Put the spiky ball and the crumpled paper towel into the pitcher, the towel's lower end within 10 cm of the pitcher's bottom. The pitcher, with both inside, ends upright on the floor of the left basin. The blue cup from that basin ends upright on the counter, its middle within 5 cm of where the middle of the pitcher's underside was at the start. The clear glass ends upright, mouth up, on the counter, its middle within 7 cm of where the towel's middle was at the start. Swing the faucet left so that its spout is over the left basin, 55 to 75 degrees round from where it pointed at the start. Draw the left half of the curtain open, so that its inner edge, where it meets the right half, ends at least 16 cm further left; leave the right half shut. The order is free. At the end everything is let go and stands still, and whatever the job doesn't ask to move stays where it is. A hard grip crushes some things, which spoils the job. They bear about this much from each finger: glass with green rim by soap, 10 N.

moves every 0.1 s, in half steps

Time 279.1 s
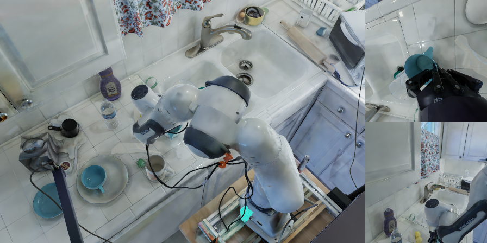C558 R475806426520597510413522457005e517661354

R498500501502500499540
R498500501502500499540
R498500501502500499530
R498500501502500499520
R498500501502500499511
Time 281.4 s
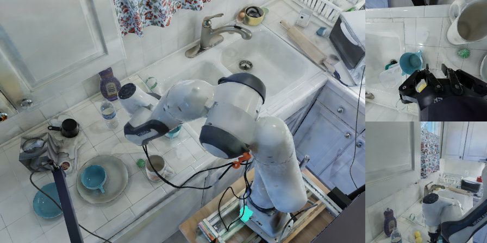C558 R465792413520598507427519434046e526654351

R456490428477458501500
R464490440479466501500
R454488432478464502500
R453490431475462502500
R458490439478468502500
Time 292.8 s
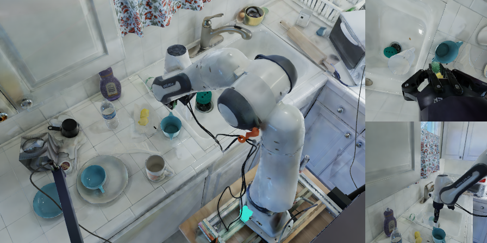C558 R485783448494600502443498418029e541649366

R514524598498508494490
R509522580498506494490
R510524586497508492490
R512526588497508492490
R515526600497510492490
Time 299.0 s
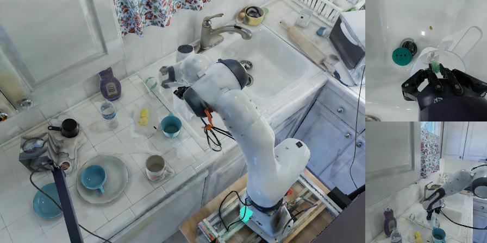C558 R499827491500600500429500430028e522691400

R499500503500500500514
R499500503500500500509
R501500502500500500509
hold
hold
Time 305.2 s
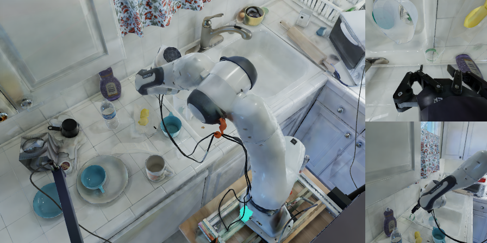C558 R460783491471585544417500445078e523668381

R495516510
R493516512
R494514509
R494516509
R494516509
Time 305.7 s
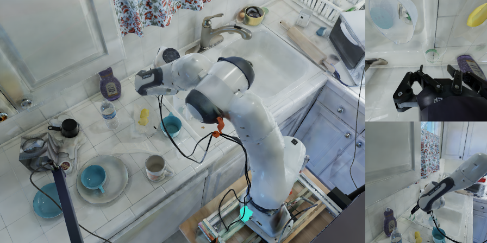C558 R459786492471585544417500445078e522670382

R494516509
R494516509
R494516509
R494516509
R495516508
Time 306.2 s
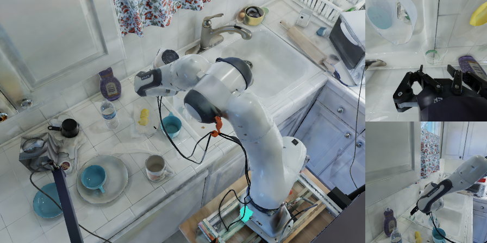C558 R458789493471585544416500445078e521672384

R495518508
R497516507
R497516507
R496516505
R496516505
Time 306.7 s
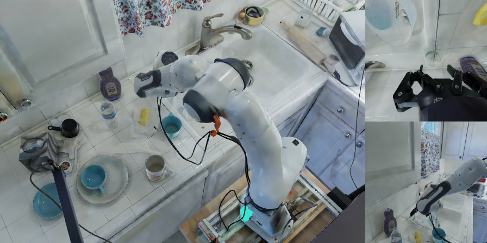C558 R458792494471585544416500446078e520675386

R496516505
R496518505
R498516504
R499516506
R499518506
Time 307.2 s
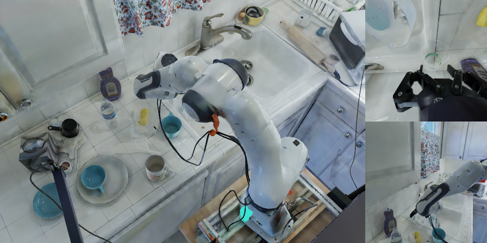C558 R458796494471585544416500446078e520677388

R498516504
R498516504
R498516504
R498516504
R498516504
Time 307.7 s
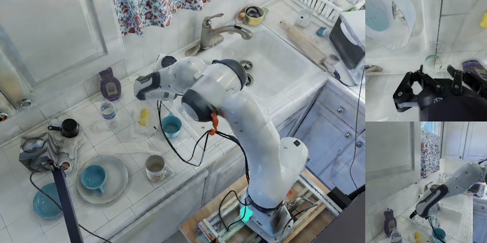C558 R458799494471585544416500446078e519679389

R498516504
R499516503
R499514503
R499514503
R498514501
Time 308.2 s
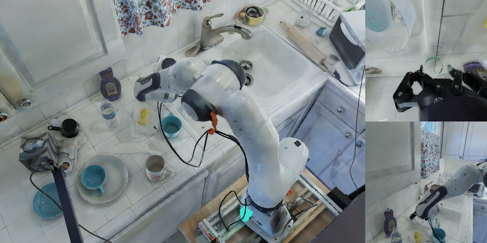C558 R458802495471585544416500446078e519681391

R498516501
R500520500
R500524500
R499526498
R501530497
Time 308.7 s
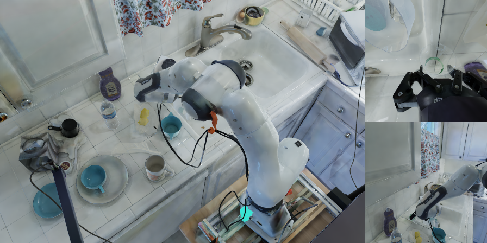C558 R457803495471584545416499446078e519682392

R502532496
R502536496
R503538493
R503542493498494497500
R500500500500500500500
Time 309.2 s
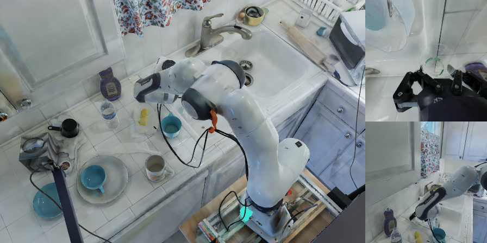C558 R457804496470584546416499446078e519683393

R500500500
hold
hold
R501486497
R501472497
R501446497
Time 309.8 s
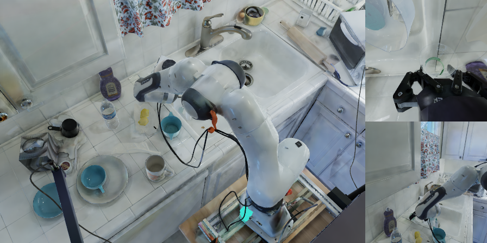C558 R457803497470583547415500447078e519683392

R498426494
R500434488
R501450483
R509474480
R515490479
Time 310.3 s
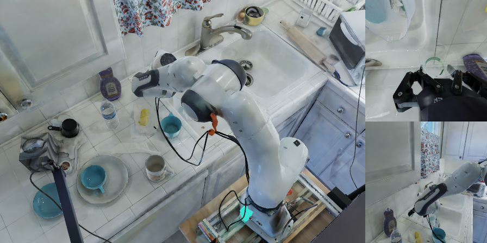C558 R455794499469582548416500446078e519679389

R516496477
R515496479
R510492482
R506490487
R503490491
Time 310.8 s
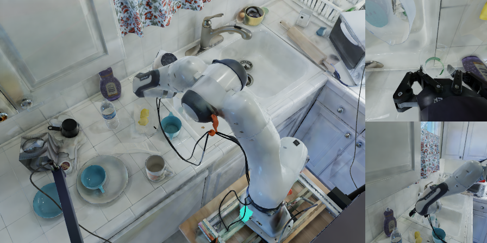C558 R457794496470584546416500446078e519678388

R502496496
hold
R499504503
R498504504
R498504504
R496502505
R496502505
R496502505
R496502505
R496502505
R496502505
R496502505
R496502505
R496502505
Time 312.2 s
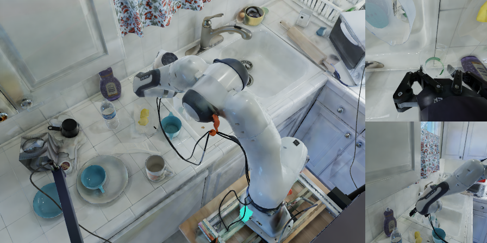C558 R457793495470584545416499446078e520676387

R498502504
R499502503
hold
hold
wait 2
R520486490493502497500
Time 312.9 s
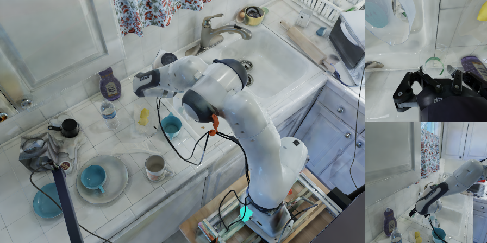C558 R457794496470584545416499446078e520676387

R535472477486502493500
R562450455472504487500
R580426432462506482500
R589422414459508481500
R591428401458508482500
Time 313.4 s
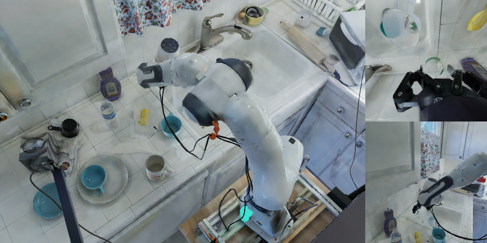C558 R464787493479591534415499448078e520671381

R585444400461508484500
R580462396462508486500
R576470393464506485500
R570476395464506485500
R564480389466506484500
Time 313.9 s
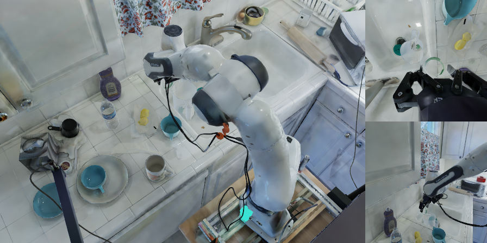C558 R477779480489598514412497452078e527661375

R560482387466506484500
R557486389467506486500
R556488388467506486500
R556490388467506486500
R553490390470506486500
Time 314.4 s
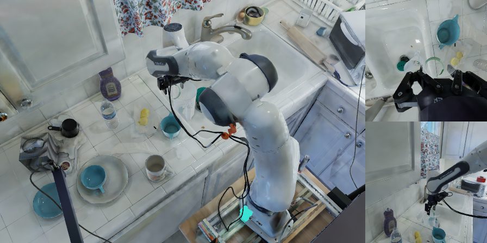C558 R487778462500600492410497457078e532656372

R553490390470506486500
R553490387467506486500
R553490390470506486500
R553488390469506485500
R554488389469506485500
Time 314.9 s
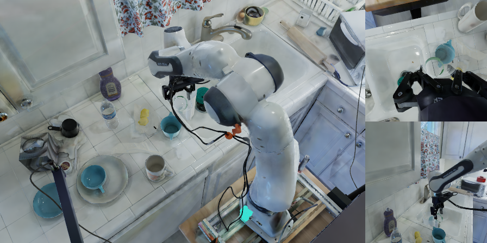C558 R494778445509596473408497461078e535654370

R552488393470506486500e541476493
R552488393470506486500
R553488390470506486500
R550486394470504486500
R550486394470504486500
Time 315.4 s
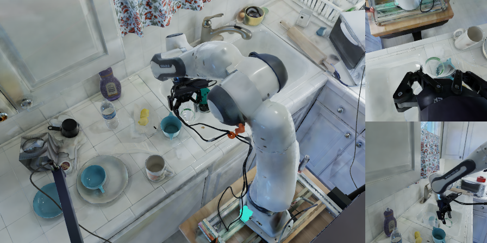C558 R501778431515589456407498464078e537653370

R549486392470506486500
R550486396470506486500
R549494395467506486500
R549504395463508483500
R537506417471506488500
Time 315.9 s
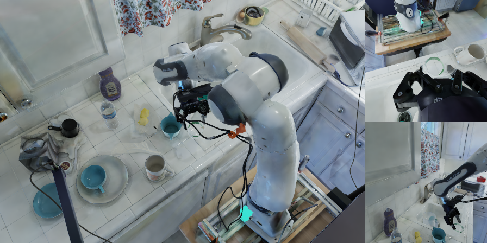C558 R511778413523575438406501467078e537653370

R526524433480506491500
R516538444485506495500
R510554453489504498500
R508566461493504500500
R505554475
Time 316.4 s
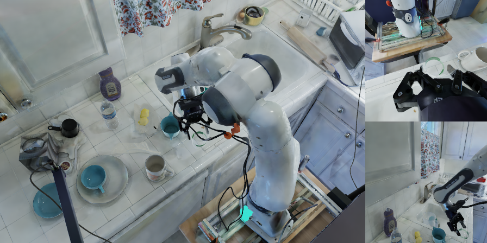C558 R514785406525570433405504468078e533656372

R502554482
R499550487
R497548488
R498536489
R498532489
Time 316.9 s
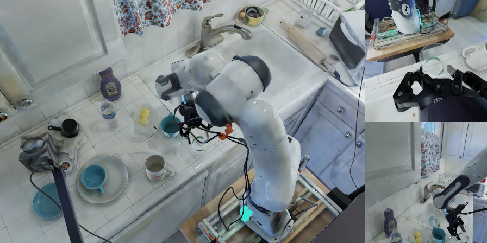C558 R515793405525569433405504469078e528659374

R496528491
R495526492
R495526492
R495526492
R495526492
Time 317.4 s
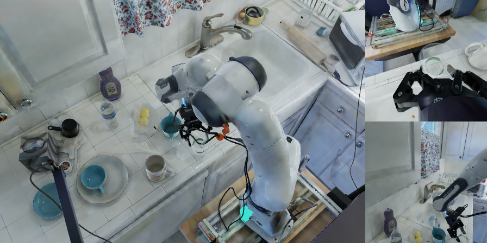C558 R515797404525570433405504469078e526661375

R495524492
R494518494e505504516
R494512494e509502513
R494506494
R495502496
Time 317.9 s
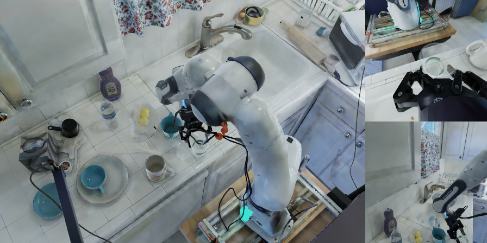C558 R515800404525569432405503469078e526662376

R495502496
R494502494
R497500495
R498500497
hold
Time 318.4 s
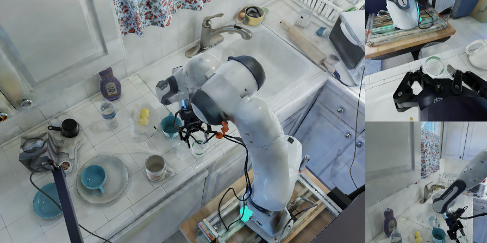C558 R514800404524569432405502469078e526663377

R501496497
R501496497
R501496497
R500496496
R500496496
R500496496
R501498497
R502500496
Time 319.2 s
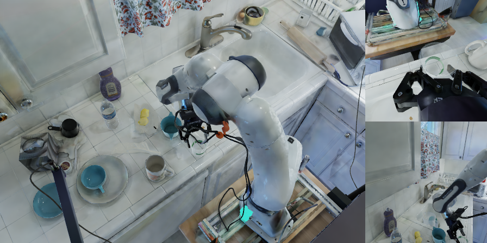C558 R514800404523569432405501469078e527662377

R502500496
hold
hold
hold
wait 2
R498500501500500500509
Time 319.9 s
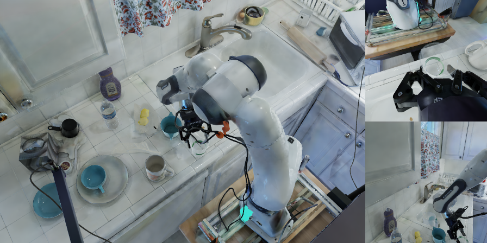C558 R514800404523569432405501469079e527662377

R500500500500500500509
R500500500500500500507
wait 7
R494484516
R488466534
R481446555
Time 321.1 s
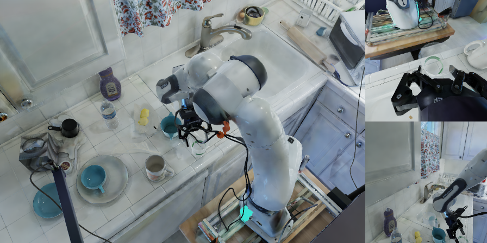C558 R513799405522570432405501469087e527662377

R480428568
R488416577502498499500
R497410580505496497500
R517402585514492503500
R532396589523488509500
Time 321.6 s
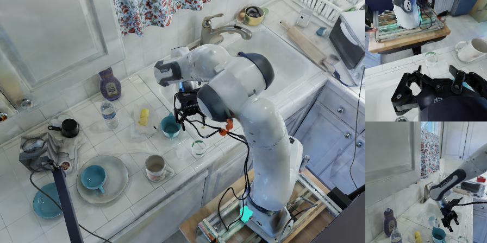C558 R510785418520574436405498468087e532659376

R546412589526488511500
R555432588526488514500
R558456586526488514500
R550480558518490510500
R551490557518488510500
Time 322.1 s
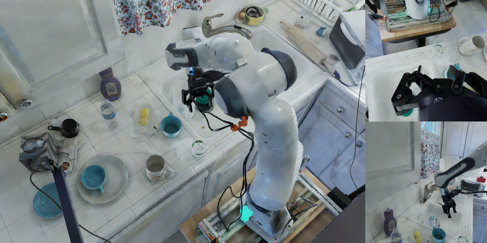C558 R517774434514585449407494464087e542652373

R553492563518486510500
R557490577521486510500
R549488561517488508500
R551486564518490510500
R552484569518488510500
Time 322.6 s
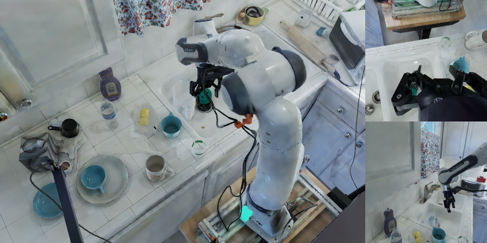C558 R523773445510591459409491459087e546650373

R557484577522486512500
R549486561517488508500
R550486563517488508500
R551486567520488509500
R556484578523486509500
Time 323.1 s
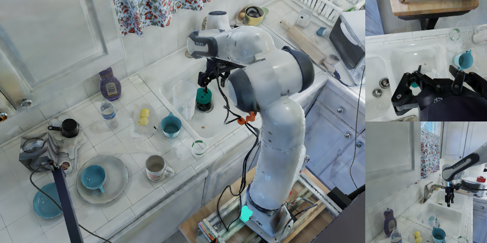C558 R531770459503596473412489453087e551649374

R546488561517488508500
R547486562517488508500
R546486568519488511500
R549484580520488513500
R539488563516490511500
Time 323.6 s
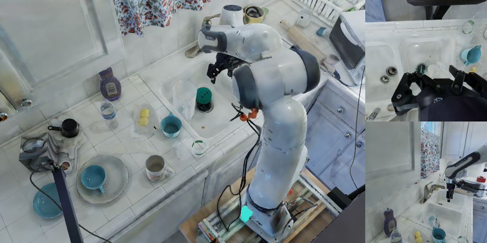C558 R539768470498599484415490448087e554648374

R541486567516490511500
R539484575518488512500
R542482587521488515500
R535486573516490511500e505510526
R540490577517490508500
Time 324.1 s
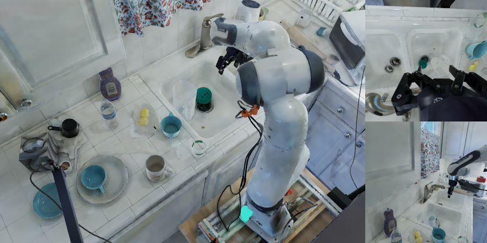C558 R547764483488599497419489443087e557648376

R540492584518488510500
R542492594522486512500
R535498580517488508500
R537500583516488506500
R536500589517488508500
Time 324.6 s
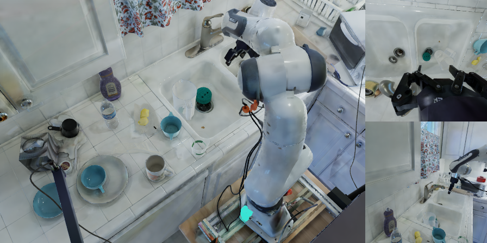C558 R555761494479597508422489438087e559650379

R541498600521486510500
R534502583516488506500
R538504585516488506500
R537504590519488507500
R539500601521486510500
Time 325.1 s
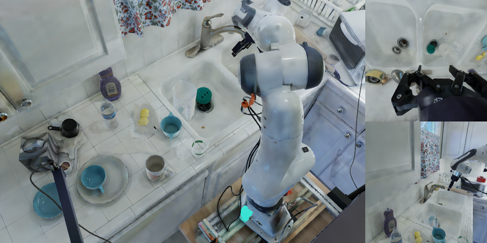C558 R562758507471594519426491433087e560653385

R534506585516488506500
R537506586517488508500
R534506590518486510500
R537502598520484513500
R531506580514486510500
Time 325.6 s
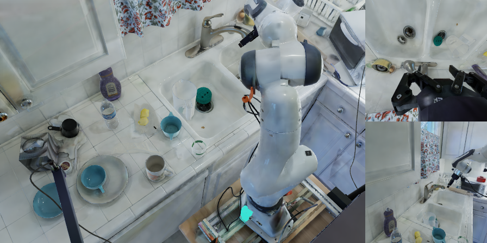C558 R569755520463588531429495430087e562657392

R533506581514486510500
R530508583515486509500
R525506584515484509500
R524510577515484509500
R517514563510486508500
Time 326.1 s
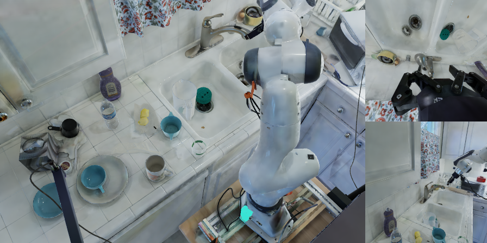C558 R576752531457582538432498427087e566663399

R511518555509488506500
R507520551508488505500
R503520546505488504500
R503520541505490504500
R503520538505490504500
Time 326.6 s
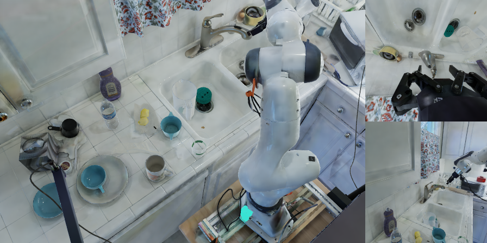C558 R579752537454579541433499425087e569667403

R502520537505490504500
R501520535505490504500
R502520532505490504500
R499520527502490503500
R497522521501490502500
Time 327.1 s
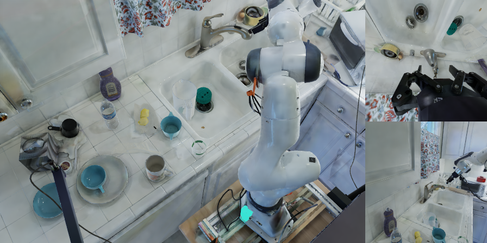C558 R580752541452577542434500425087e570669406

R495522518500492500500
R493522514500492500500
R493520512500492500500
R493520512500492500500
R496520512500494500500
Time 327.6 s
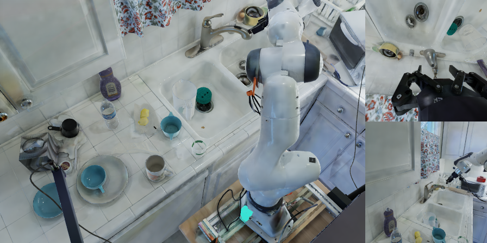C558 R579753542451577541436500423087e570671407

R499514510
R500508507
hold
R500494500
R498492497
